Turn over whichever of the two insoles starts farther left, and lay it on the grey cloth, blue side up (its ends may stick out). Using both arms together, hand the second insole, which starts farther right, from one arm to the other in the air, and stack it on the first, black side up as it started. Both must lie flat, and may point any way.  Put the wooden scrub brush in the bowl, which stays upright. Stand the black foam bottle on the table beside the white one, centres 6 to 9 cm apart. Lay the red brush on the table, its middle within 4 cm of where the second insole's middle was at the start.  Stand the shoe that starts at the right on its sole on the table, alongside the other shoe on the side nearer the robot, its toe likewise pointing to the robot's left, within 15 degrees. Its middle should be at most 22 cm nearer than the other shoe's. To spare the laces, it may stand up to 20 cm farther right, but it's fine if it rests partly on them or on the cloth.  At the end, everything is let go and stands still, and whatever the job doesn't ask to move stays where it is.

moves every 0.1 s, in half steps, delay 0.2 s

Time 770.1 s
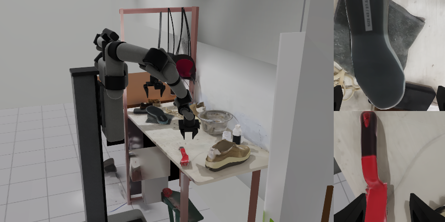C520 R528683642500596528600499503040e488570586 L481672778499600500404499474088e403577761

R492498499
R492498499
R492498499
R492498499
R496498499
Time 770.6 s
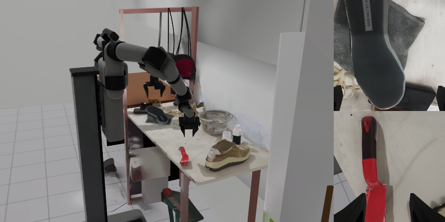C520 R528681643500596528600499503040e488569586 L481672778499600500404499474088e403577761

hold
hold
hold
R514500498498506500500e504502501
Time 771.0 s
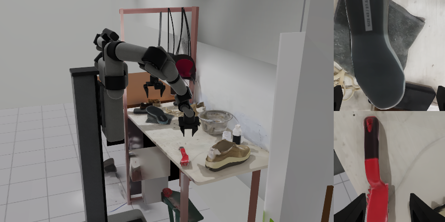C520 R528680643499596528600500503040e488569586 L481672778499600500404499474088e403577761

R555498488496524499500e515510508
R608492477495544497500e528520512
R638496459494562497500e537532517
R631498456496572503500e541540521
R607502459500572512500e541544521
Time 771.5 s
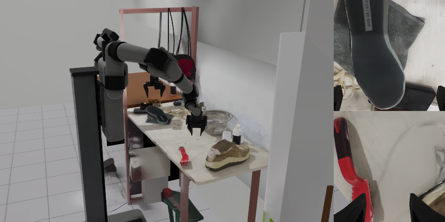C520 R542678640506596526598500480040e490571587 L481672778499600500404499474088e403577761

R582504462504566516500e537542519
R553508473506552515500e526536515
R528512480504532512500e517526510
R511512492501512504500e509514507
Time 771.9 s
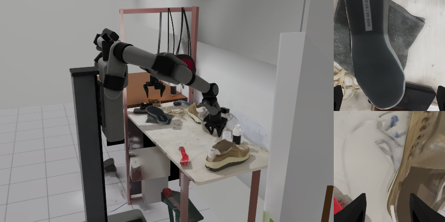C520 R563676632510597524577508436040e497578591 L481672778499600500404499474088e403577761

R504508497
R504504497
R506504497
R506504497
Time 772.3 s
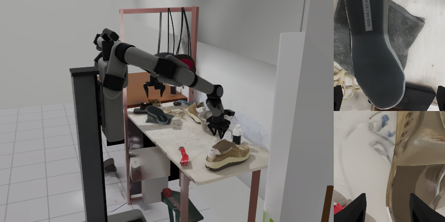C520 R564677631508597525570512430040e499580591 L481672778499600500404499474088e403577761

R506504497
R506504497
R504502497
hold
hold
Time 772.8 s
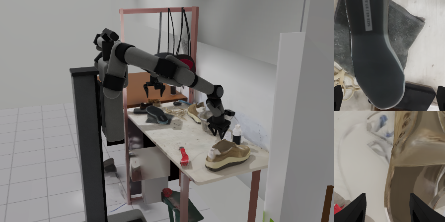C520 R565677631509597524570511429040e499580592 L481672778499600500404499474088e403577761

hold
R499504504500502500500
R497508506
R493524511500504502500
R493536511
R493554509
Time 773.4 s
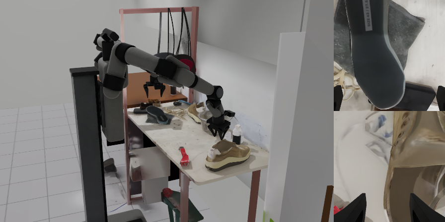C520 R565678631509597523569511428040e500581592 L481672778499600500404499474089e403577761

R497560505
R498552502
R500538502
R503516504500500498460
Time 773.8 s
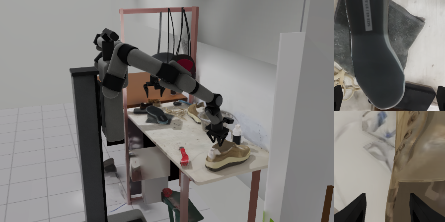C520 R564689632508597524568512428040e502586593 L481672778499600500404499474089e403577761

R502504502500502498460
R503498504500500500474
R501496506502500500493
R501496504502500500494
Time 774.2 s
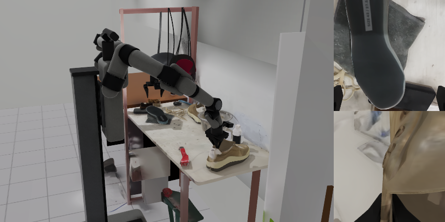C520 R564693632509597522568510427007e503589594 L481672778499600500404499474089e403577761

R501496504502500500494
R501496504502500500494
R503476506
R503454510
R515422520
